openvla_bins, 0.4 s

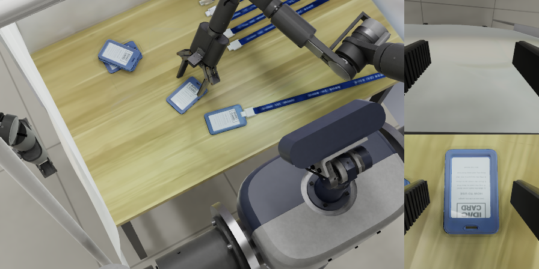R -35 -138 1634, -35 65 67, -71 -65 27, 72. L -380 40 1374, -10 14 98, -51 -85 7, 74. Camera 1518, 0 -37 -93

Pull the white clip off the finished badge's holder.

128 127 127 128 131 129 255 128 128 128 128 128 128 253
